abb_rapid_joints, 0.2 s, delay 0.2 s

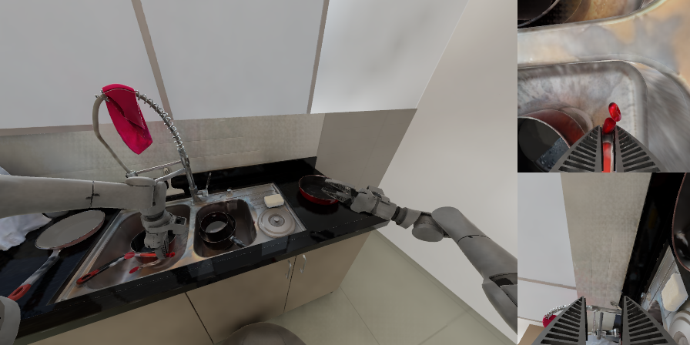R joints -31 -49 1 -56 84 -73 57, 591 -283 180, 58 81 9, 18 -1 -98, 44. L joints -56 74 134 -116 -12 52 -55, 415 432 -56, -2 18 -98, -98 -21 -2, 14. Base. Camera 51 26 559, 87 0 -50, 0 -100 0
T_ROB_R: MoveAbsJ [-31.4,-49.2,0.6,-55.5,83.8,-72.9,57.1], vmax, fine, tool0;
T_ROB_R: g_MoveTo 44.5;
T_ROB_L: MoveAbsJ [-55.5,74.3,134.4,-115.8,-11.7,52.2,-55.4], vmax, fine, tool0;
T_ROB_L: g_MoveTo 14.2;
Set_base [0.0,0.0,0.0];

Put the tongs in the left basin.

T_ROB_R: g_MoveTo 45.4;
T_ROB_L: MoveAbsJ [-46.7,73.1,133.5,-107.8,-13.6,45.4,-47.9], vmax, fine, tool0;
T_ROB_L: g_MoveTo 0.0;
